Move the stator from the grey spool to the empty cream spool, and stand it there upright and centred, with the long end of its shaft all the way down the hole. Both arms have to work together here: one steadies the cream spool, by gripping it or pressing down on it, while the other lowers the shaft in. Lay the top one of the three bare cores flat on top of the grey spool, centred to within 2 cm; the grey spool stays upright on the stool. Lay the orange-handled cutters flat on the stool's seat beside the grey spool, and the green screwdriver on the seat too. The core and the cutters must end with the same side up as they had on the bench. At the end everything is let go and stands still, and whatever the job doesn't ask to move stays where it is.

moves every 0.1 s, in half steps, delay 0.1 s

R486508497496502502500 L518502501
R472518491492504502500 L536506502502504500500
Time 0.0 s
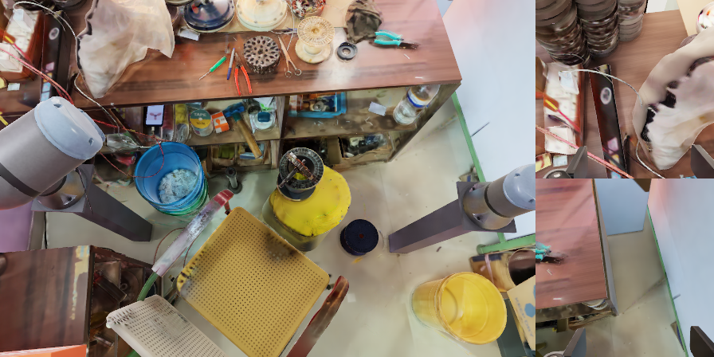C571 R701667417503589545600500494087 L333667435505588546600498493088

R439538483484506507500 L578512503504508498490
R413554474478510509500 L614516505506510498490
R380574463471512513491 L654520507508514498480
R358588456465516516491 L683524508510516498480
R342600451461518518486 L703528507510518496476
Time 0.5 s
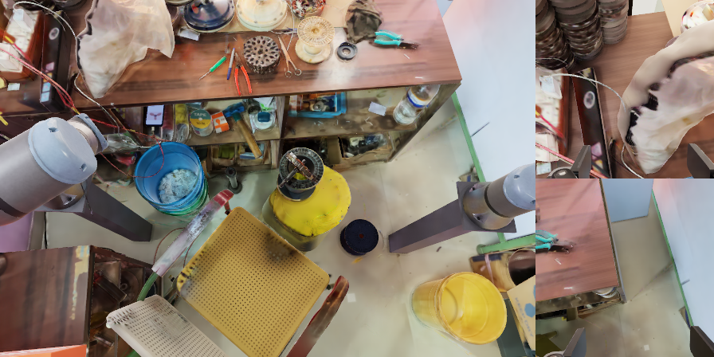C571 R689674414500593536599504490087 L349669436508587548599497489078

R332606447457518520486 L714530507512518495481
R325610446455520520489 L720530506512520495476
R323610444455520520491 L722532506512520495481
R323610444455520518490 L724532506512520495477
R321610442455520518491 L724532506512520495481
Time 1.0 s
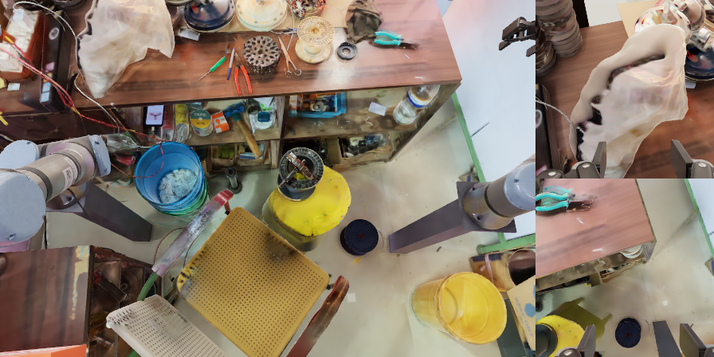C571 R665689407493598517597510479072 L377673438514584552598496479056

R321608444455520518490 L724532506512520495476
R321608444455520520491 L726532506512520493481
R321608444455520520490 L726538506512520493476
R321608444455520520491 L725542508512520493481
R321608444455520520490 L723548508512520495476
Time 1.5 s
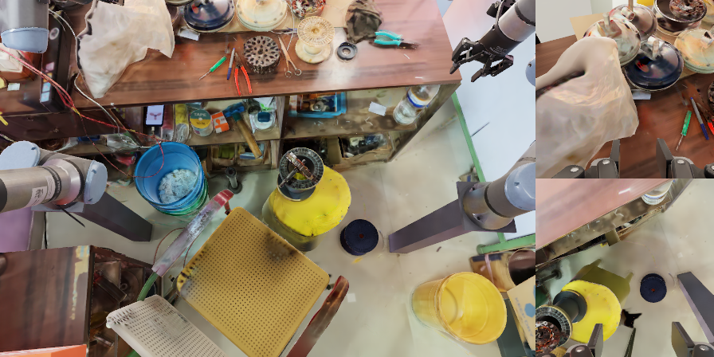C571 R638705399483598495593514467061 L411678439522581555595495469032

R321608444455520520491 L721554510512520495481
R321608444455520520490 L719564512512520495476
R321608444455520520491 L717572512512520495480
R321608444455518520490 L713582515514520495485
R321608444455518520491 L709590515514522493490
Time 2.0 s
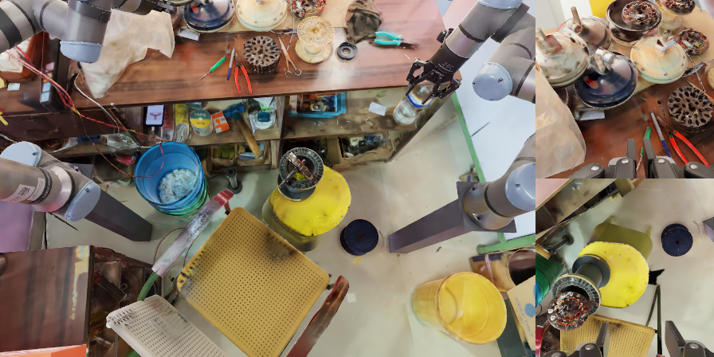C571 R608723391470592473587514453048 L447688441530576557591495458006

R323610444455518520490 L703600517514522493495
R323612446455520520491 L699608517514522493500
R328618448455520520490 L693616519512522495500
R332622449455520520491 L689624520512522495500
R338630453457518520492 L683632522512522495500
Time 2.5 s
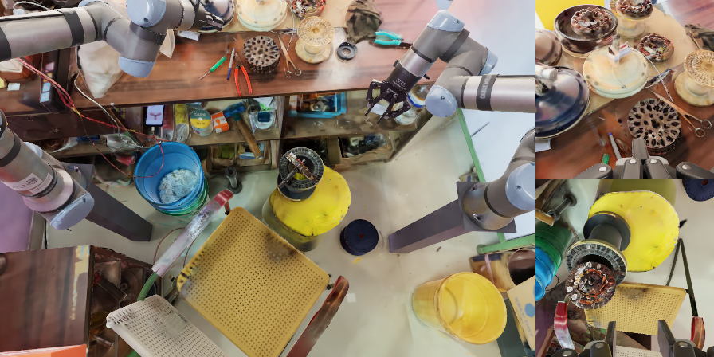C571 R581740383457579457580511441038 L476703444539572558585496448001

R344638457457518520493 L677638522514522495500
R352646462457518518500 L673644524514522495500
R360652468459518518500 L669648525514522495500
R379646475463516516500 L667650525514522495500
R397636481467514515500 L667650525512522495500
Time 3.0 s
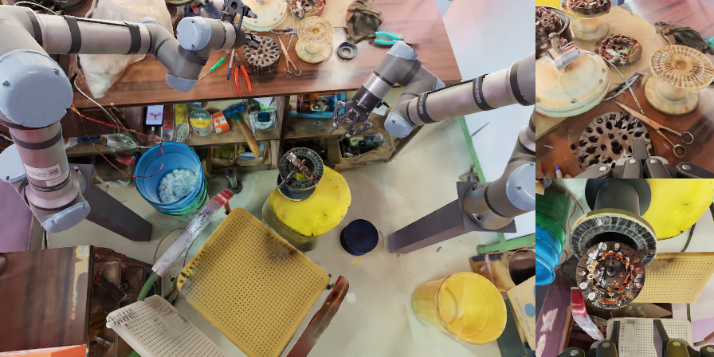C571 R558761378445564446573505432031 L503724448547567558578498438001

R423610485475510513500 L655640521512520495500
R443586488480508509500 L641628520510518496500
R466556492486504507500 L611602515508514496500
R480534495492502502500 L587580510506510498500
R490518496 L556552506504508498500
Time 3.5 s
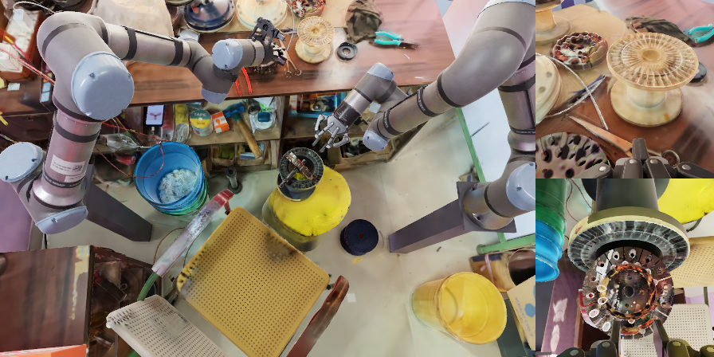C571 R549775376439554442569500428031 L523743452554563556572499431001

R494510498 L534532502
R496504500 L518516501
L510508500
L506504500
L504502500
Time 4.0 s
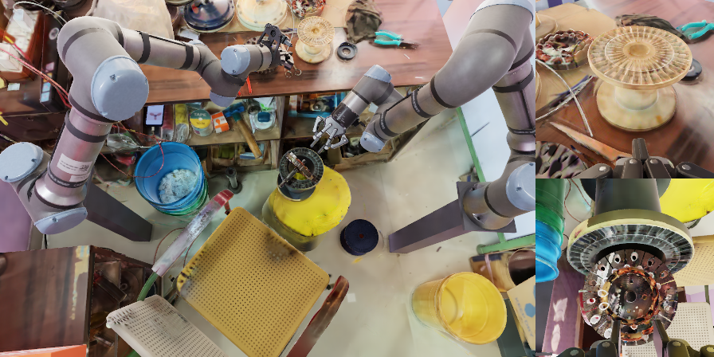C571 R548776376439554441569500428031 L527747452555562556571500430001

hold
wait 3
R494512492 L510506506500494500500
R485524487 L522512509500490500500
R473542479 L541526520500484500500
R465558472 L555538530500482500500
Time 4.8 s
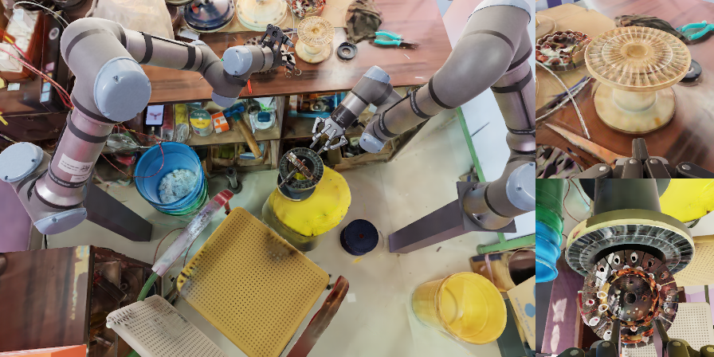C571 R547777375440554441570499428031 L530748453555562557572500431001

R463556472 L558542535500482500500
R467550471 L554544538500486500500
R471540475 L548546540500490500500
R473532477500502502500 L542546542500492500500
R477526481 L538544540
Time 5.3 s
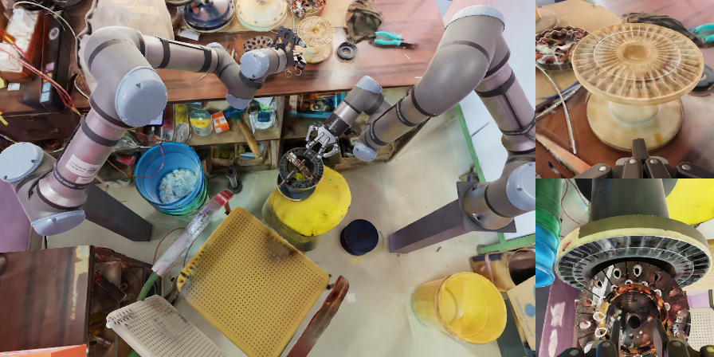C571 R542785371440554441570499428031 L538754458550561561577500436001

R477522481 L534544539
R483516487 L523538529
R490510490 L515532521
R494506496 L507522514
R498504498 L502514510
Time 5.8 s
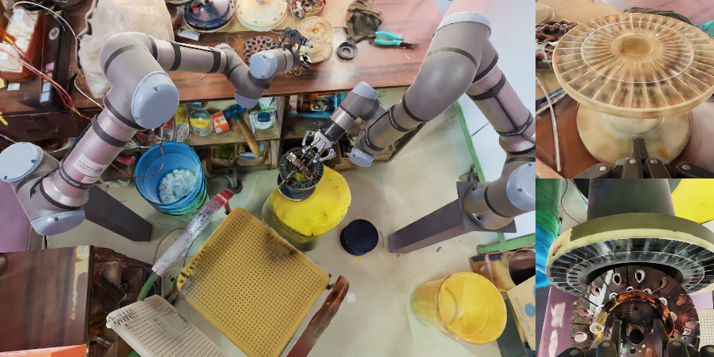C571 R539787368439553441569500428031 L542759462550561561578500437001

L500508506
L498504506
L498504504
L498502504
L498502502
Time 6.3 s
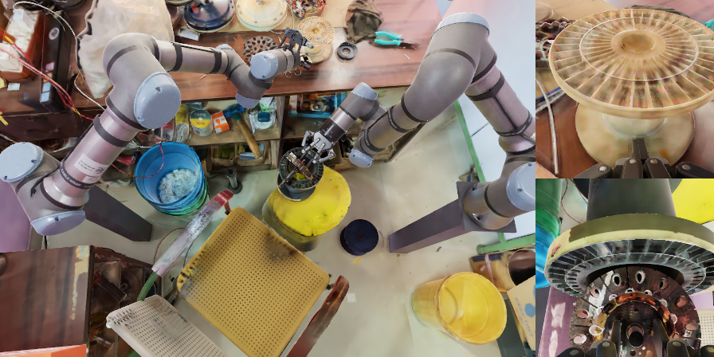C571 R539788368439553442569500428031 L542760463549561562578500438001

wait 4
R500498500500500500469 L500502500
R500498500500500500469 L500504500
R500498500500500500469 L500504500
L500504500
R500498500500500500482 L500504500
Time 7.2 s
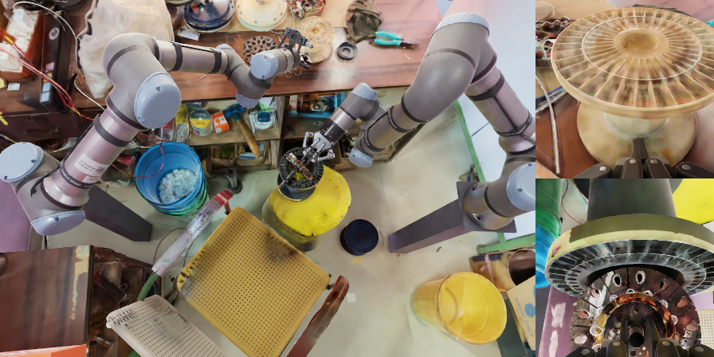C571 R539788368439553442569500428016 L542760463549561562578500438001

R500498500500500500486 L500504500
R502480502504496500486 L500504500
R502464502508492500486 L500504500
R504434506514488499490 L500504500
R506410508518482499490 L500504500
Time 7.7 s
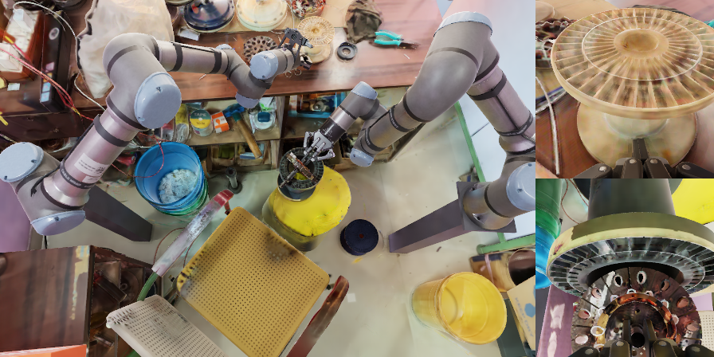C571 R540786368440554442570500428014 L542760463549561562578500438001

R511394514522478501490 L500504498
R513386521526474501490 L500504498
R522376539532468501490 L500504498
R529370557538462500490 L500504498
R540360584548454500490 L500504498
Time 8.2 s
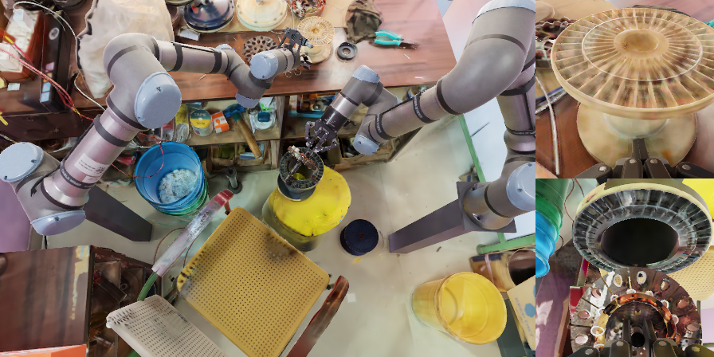C571 R541772371447562442578508438014 L542760463549561562578500438001

R549350606556446500490 L500504498
R556344624562440499490 L500504498
R562338635564436499490 L500504498
R564336641566434499490 L500504498
R566334645568434499490 L500504498
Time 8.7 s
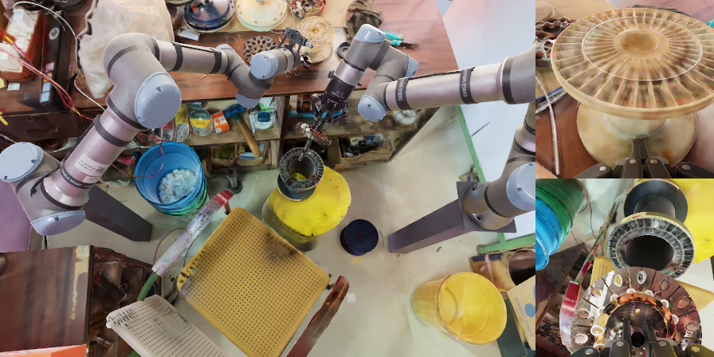C571 R548751387463578450591522466014 L542760463549561562578500438001

R566334645568434499490 L500504498
R565334647568434499490 L500504498
R563334649568434499490 L500504498
R561336649568434499490 L500504498
R553342658568434499490 L500504498
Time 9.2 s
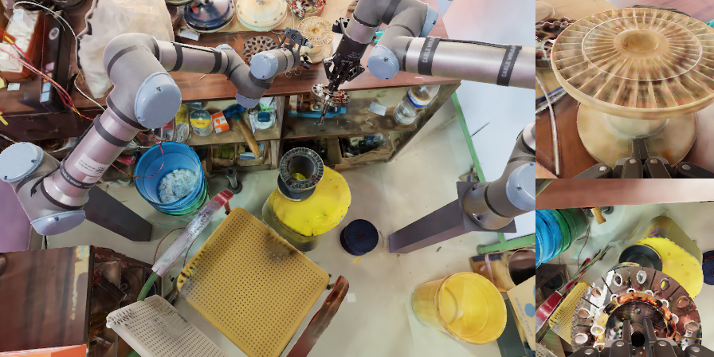C571 R558725411478594473596526512014 L542760463549561562578500438001

R545348666568434497490 L500504498
R524368681566438497490 L500504498
R506386692562440497490 L500504498
R479418701554448500490 L500504498
R457448706548454498490 L500504498
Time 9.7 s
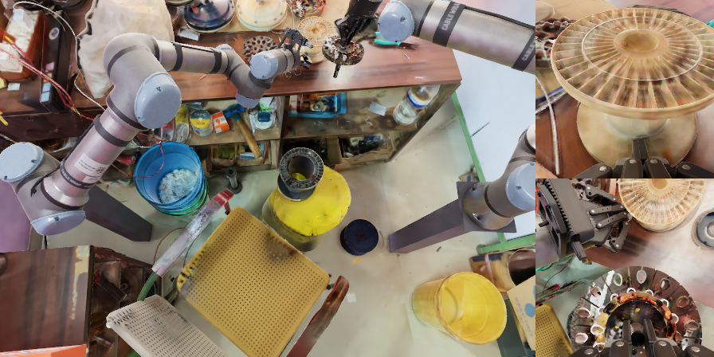C571 R562705437484599500586514549014 L542760463549561562578500438001

R439472703540462498490 L500504498
R429490695536466498490 L500504498
R431506665528474501490 L500504498
R438520637524480501490 L500504498
R452528594516486501490 L500504498
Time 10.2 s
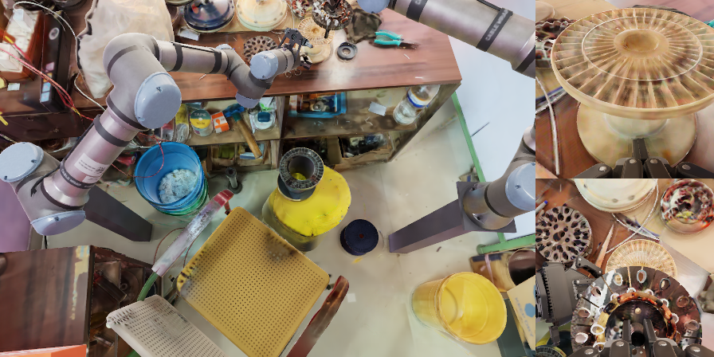C571 R554703463484598514576503565014 L542760463549561562578500438001

R465534562510492502490 L500504498
R478526535506496502490 L500504498
R485516519 L500504498
R490508510 L500504498
R494502508 L500504498
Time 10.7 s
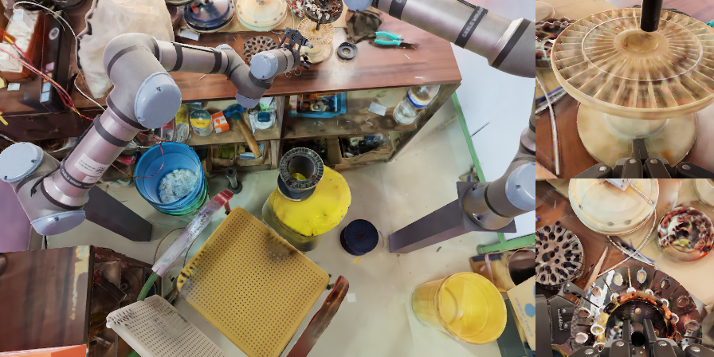C571 R549707472483597518573500568014 L542760463549561562578500438001

R496498506 L500504498
R496498504 L500504498
R498496504 L500504498
R498496502 L500504498
L500504498
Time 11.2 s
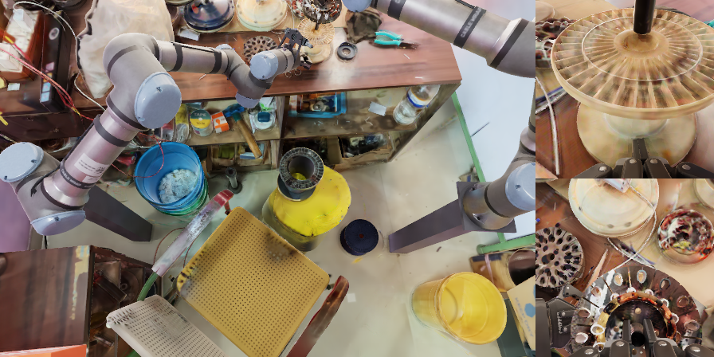C571 R549708473482597519573500568014 L542760463549561562578500438001

L500504498
L500504498
L500504498
L500504498
R504508500 L500504498
R506514502 L500504498
R508522502 L500504498
R508528502 L500504498
R506530500 L500504498
R504532500 L500504498
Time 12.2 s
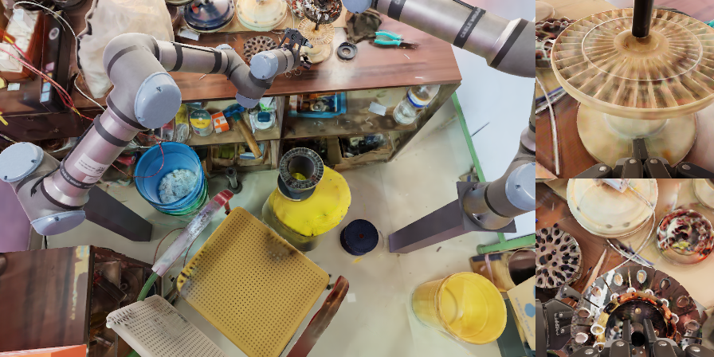C571 R549709473482596519573500568014 L542760463549561562578500438001

R502534498 L500504498
R502534498 L500504498
R502536498 L500504498
R502536498 L500504498
R500536498 L500504498
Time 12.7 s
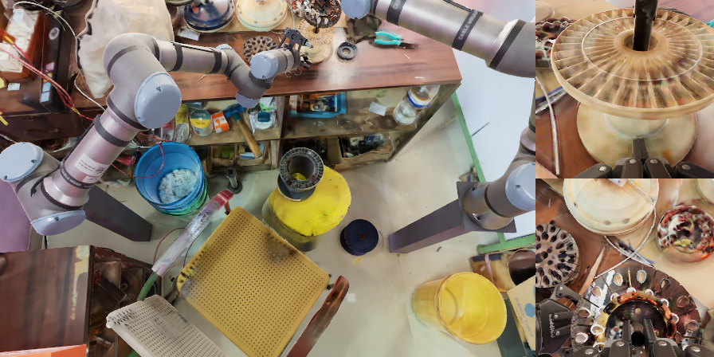C571 R550713473482596519573500568014 L542760463549561562578500438001

R500536498 L500504498
R500536498 L500504498
R500536498 L500504498
R502536498 L500504498
R502536498 L500504498
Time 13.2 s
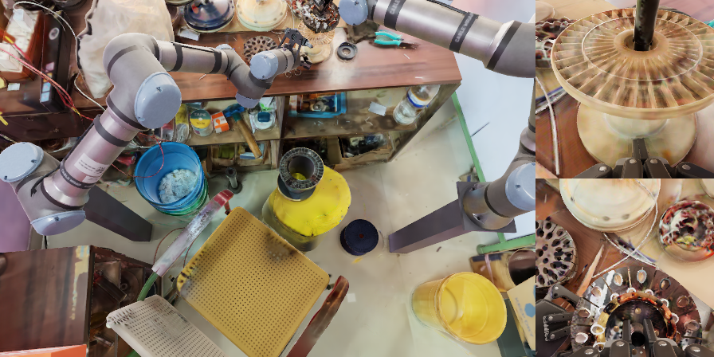C571 R550719473482596519573500568014 L542760463549561562578500438001

R502536498 L500504498
R502536498 L500504498
R500536498 L500504498
R500536498 L500504498
R500536498 L500504498
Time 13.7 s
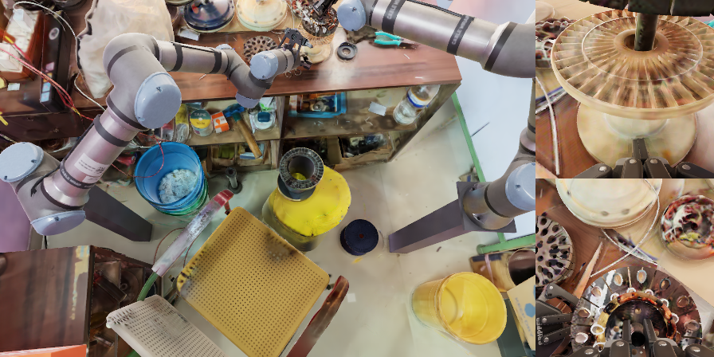C571 R550723473482596519573500568014 L542760463549561562578500438001

R502536498 L500504498
R502536498 L500504498
R502536498 L500504498
R502536498 L500504498
R502536498 L500504498
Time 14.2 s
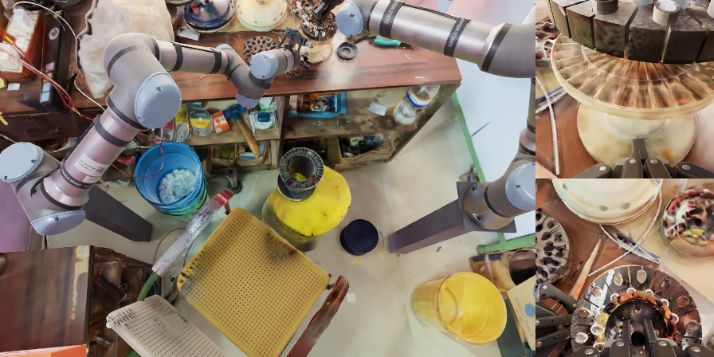C571 R550727473482596519573500568014 L542760463549561562578500438001

R502532498 L500504498
R500530498 L500504498
R500522498 L500504498
R500516498 L500504498
R502512498 L500504498
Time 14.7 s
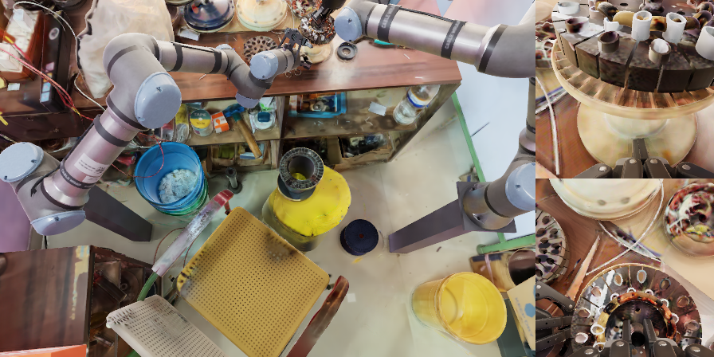C571 R550731473482596519573500568014 L542760463549561562578500438001

R502508498 L500504498
R502508498 L500504498
R502508498 L500504498
R502506498 L500504498
R500500500500500500490 L500504498
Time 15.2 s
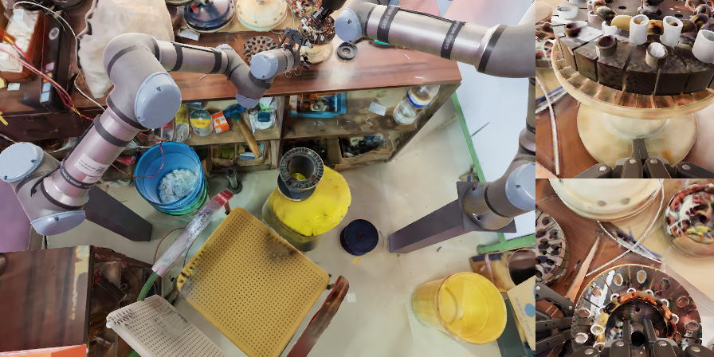C571 R550732473481596520573500568014 L542760463549561562578500438001

L500504498
L500504498
L500504498
R500498500 L500504498
R500496500 L500504498
R496496502 L500504498
R492496502 L500504498
R492498502 L500504498
R492500502 L500504498
R494500502 L500504498
R496500502 L500504498
L500504498
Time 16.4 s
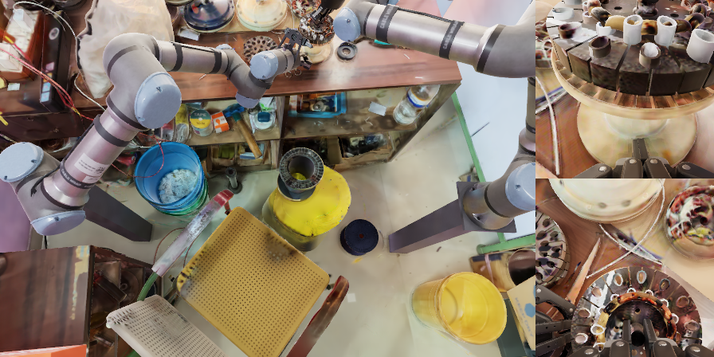C571 R549732474481596520573500568014 L542760463549561562578500438001

L500504498
L500504498
L500504498
L500504498
L500504498
R500500498500500500515 L500504498
R500500498500500500515 L500504498
R500500498500500500515 L500504498
R500500498500500500515 L500504498
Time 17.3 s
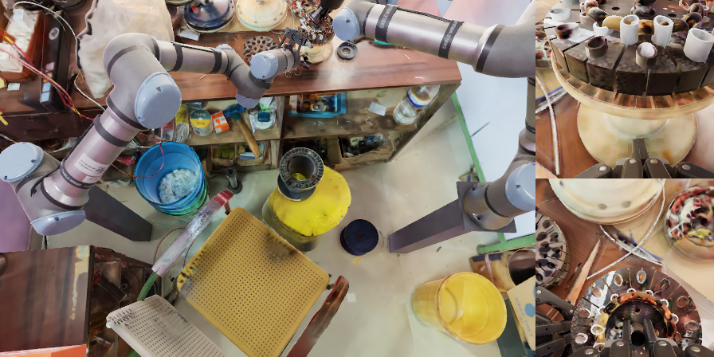C571 R548732474481596520573500568016 L542760463549561562578500438001

R500500500500500500510 L494494492
L487482485
L477460471498502502500
L468438459496502504500
R500482500 L453406444492502506500
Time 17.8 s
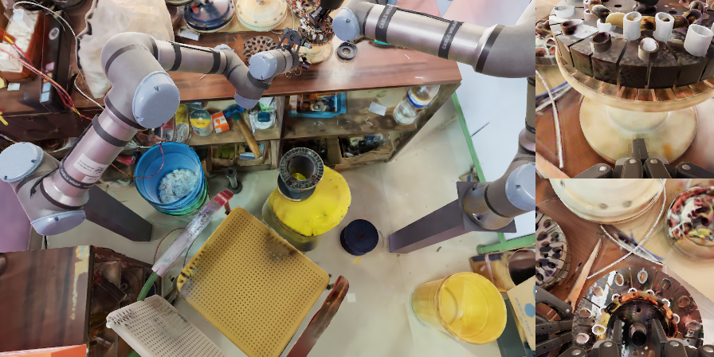C571 R548732474481596520573500568029 L541760462549562561578500438001

R500466500 L441384433488502509500
R500436500 L405388434479504517514
R498410498 L373398442471504525505
R475416479502508502500 L342432463461506534511
R454428458502516502500 L319460482456506540511
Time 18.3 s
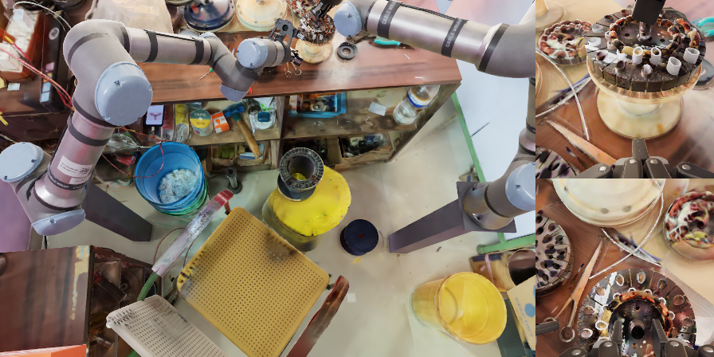C571 R548725473482596519573500568029 L527744453544572554577500437008

R421464425504528502512 L308484494452506542510
R394492401506536502512 L300498503448506544507
R373516382508544504520 L296506507448508544516
R360532370508548504520 L294510509446508544513
R354542362508550504519 L296510509446508544516
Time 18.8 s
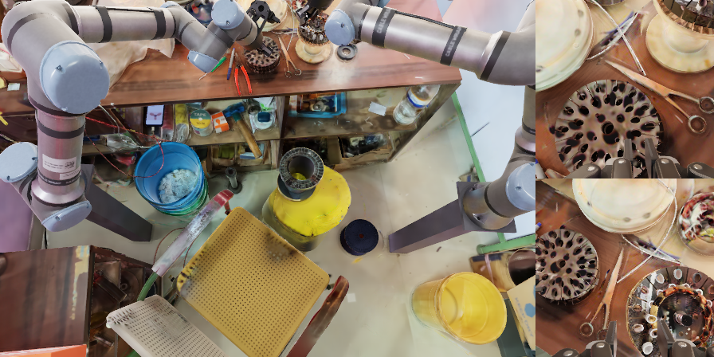C571 R536721462484596524582500557040 L501743453528590534575502434016

R352550360508550504516 L298510511448506544513
R348554363508548504517 L318508508452506540513
R344556367508548504515 L338502509458506536509
R339568383506542504513 L374500508467504527508
R335580399506538504511 L404498506475504521505
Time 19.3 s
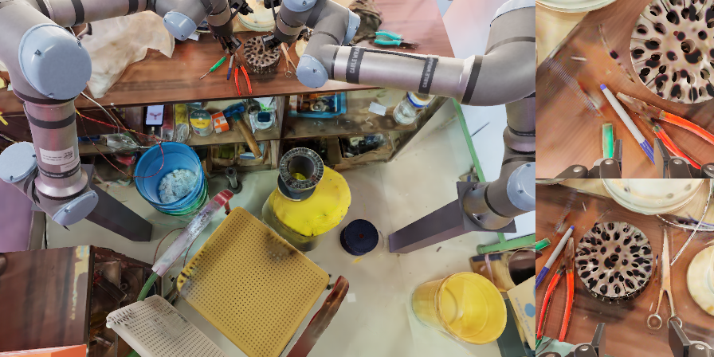C571 R511729440490594532595499531062 L470746455505600506573500431033

R347586429504528502506 L440496505485502513500
R360588452504518502500 L464494504492502508500
R391576473502510500500 L482494501
R417562486 L492494500
R448542494 L496494500
